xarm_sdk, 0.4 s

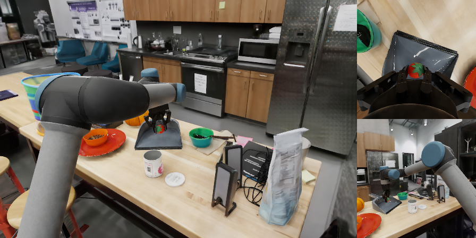R 720 254 65, 8 -5 -100, -70 70 -9, 39. Camera -133 -322 611, 79 43 -44, 46 -88 -4
arm.set_servo_cartesian([720.4, 254.3, 65.4, -174.8, 1.0, -135.0])
arm.set_gripper_position(391)

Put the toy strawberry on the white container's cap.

arm.set_servo_cartesian([623.4, 166.7, 120.1, -174.5, 1.3, -135.0])
arm.set_gripper_position(0)
